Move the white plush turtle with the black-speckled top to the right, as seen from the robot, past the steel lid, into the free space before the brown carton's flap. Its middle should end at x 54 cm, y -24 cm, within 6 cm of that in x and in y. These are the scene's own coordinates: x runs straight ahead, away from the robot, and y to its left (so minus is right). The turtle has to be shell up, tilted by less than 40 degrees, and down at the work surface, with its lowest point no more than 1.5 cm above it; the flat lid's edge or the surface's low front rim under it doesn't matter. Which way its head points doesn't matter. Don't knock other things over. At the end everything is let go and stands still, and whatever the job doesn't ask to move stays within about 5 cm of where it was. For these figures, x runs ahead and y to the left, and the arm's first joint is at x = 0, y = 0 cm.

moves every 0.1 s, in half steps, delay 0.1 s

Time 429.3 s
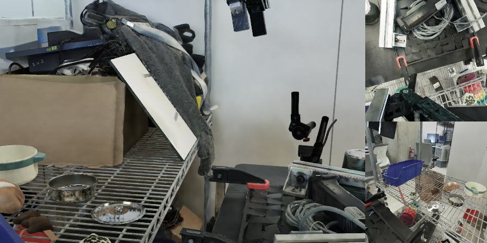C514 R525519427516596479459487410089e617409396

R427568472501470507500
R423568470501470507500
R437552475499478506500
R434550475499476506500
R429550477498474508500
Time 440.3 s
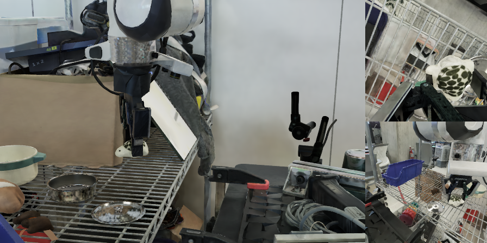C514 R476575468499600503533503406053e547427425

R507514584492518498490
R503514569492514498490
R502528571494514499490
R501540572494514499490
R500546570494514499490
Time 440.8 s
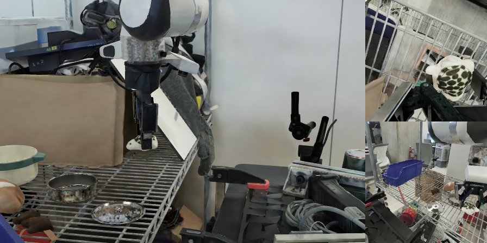C514 R480576482500600502524503403053e547430430

R499560560494512499490
R494568546494508499490
R489568535496506500490
R484554523495504502490
R480548517
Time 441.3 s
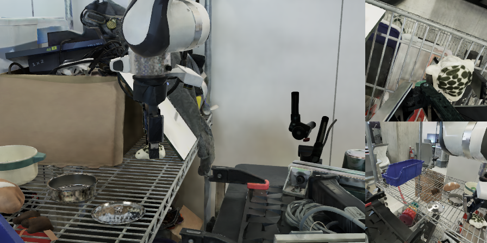C514 R483585490501600501519501402053e544436436

R478542513
R478538511
R480536508
R480534508
R479532505
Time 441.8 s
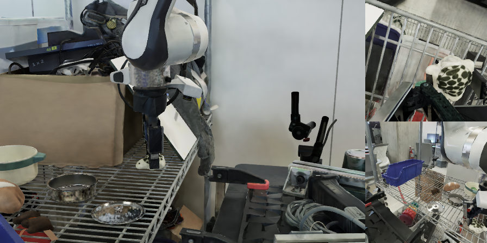C514 R483591492502600501519501402053e541440438

R479532505
R479532505496502504490
R480526503496502504490
R480520503496502504490
R480516503496502504490
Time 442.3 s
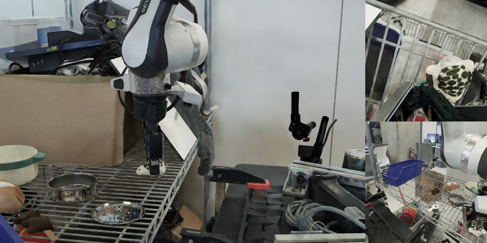C514 R483594492502600502519501402053e540443439

R479512503496502504490
R479512503496502504490
R483510503
R490510502
R496506500
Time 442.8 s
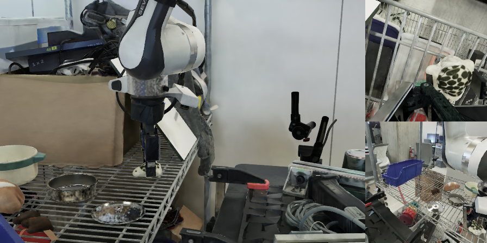C514 R481595492500600500518500402053e539444440

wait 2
R502496496
R504496497
R504496497
R504496497
R504496497
R504496497
R504496497
R503496499
R503496499
R503496499
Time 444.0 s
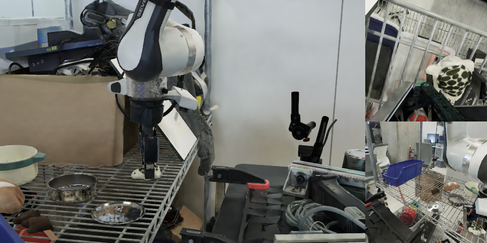C514 R481596492500600500518500402052e539445441

R503496499
R503496499
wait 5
R503500499500500500537
R503500499500500500537
R502500501500500500537
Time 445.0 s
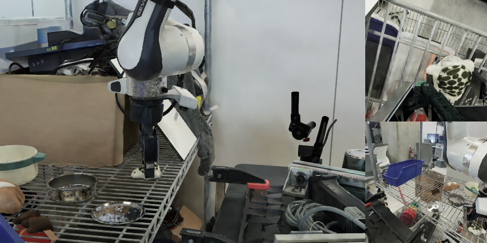C514 R481596492500600499518499402056e539445441

R502498501500500500529
R500498500500500500520
R500500500500500500511
hold
hold
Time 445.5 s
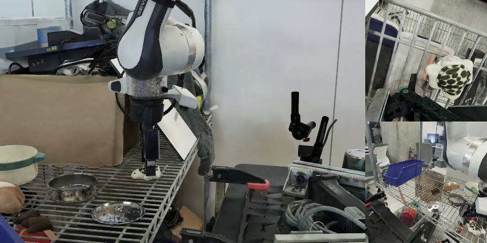C514 R481596492500600499518499402089e540444441

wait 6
R500478500
R499456502
R500422500
R503394499
R505386498
R507390495
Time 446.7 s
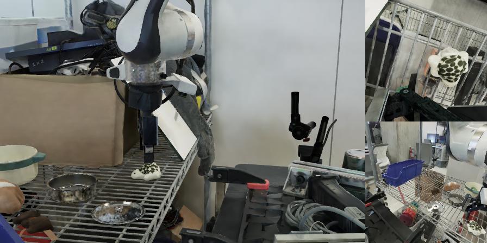C514 R480586493500600499518499402089e542439439

R510414494
R510436494
R512462495
R508478497
R507490499
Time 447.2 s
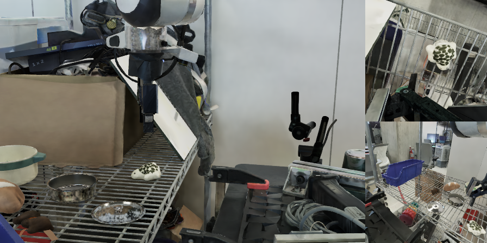C514 R480572492499600498517498402089e548431434

R506496501
R504498502
R503498504
R503498504
R503498504
R503498504
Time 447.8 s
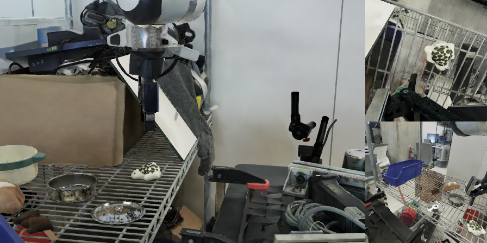C514 R480571492499600498518498402089e549430434

hold
hold
hold
hold
hold
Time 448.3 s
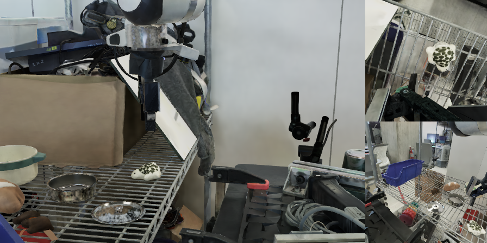C514 R481571492500600499519499402089e549430434

hold
hold
hold
hold
hold
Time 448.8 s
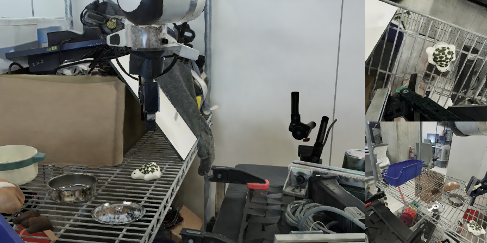C514 R481571492500600499518499402089e549430434

hold
hold
hold
hold
hold
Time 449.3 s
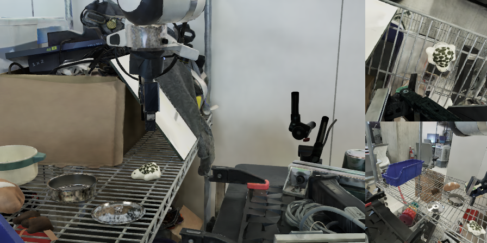C514 R481571492500600499518499402089e549430434

hold
hold
hold
hold
hold
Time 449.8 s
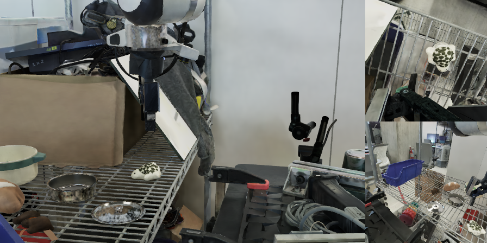C514 R481571492500600499518499402089e549430434

done
